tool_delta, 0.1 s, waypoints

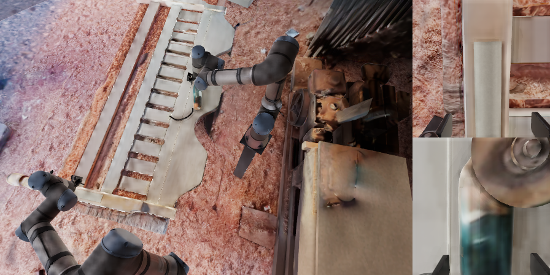R -52 1213 963, -3 100 4, 99 3 -15, 88. L -664 1177 233, 0 100 3, 20 -3 98, 87. Camera 1407, 0 90 43, 100 0 0

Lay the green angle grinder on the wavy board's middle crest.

R500500474499500502499 L500500501500500500501
